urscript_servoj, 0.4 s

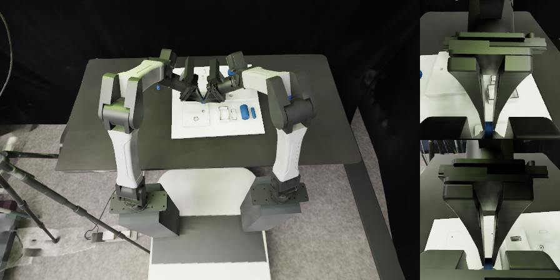R joints 17 112 73 -17 -54 -50, 384 -12 72, 8 87 -49, 100 -9 0, 9. L joints -16 120 89 -42 58 70, 387 14 76, -8 -86 -50, -100 9 1, 9. Camera -192 2 830, 46 -2 -89, -6 -100 -1
servoj([0.2959, 1.9544, 1.2807, -0.3040, -0.9375, -0.8754]) # right
rq_move(223) # right
servoj([-0.2731, 2.0931, 1.5479, -0.7247, 1.0194, 1.2141]) # left
rq_move(223) # left

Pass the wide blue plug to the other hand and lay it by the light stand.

servoj([0.2938, 1.9559, 1.2791, -0.3030, -0.9387, -0.8783]) # right
rq_move(164) # right
servoj([-0.2728, 2.0955, 1.5514, -0.7342, 1.0224, 1.2131]) # left
rq_move(255) # left
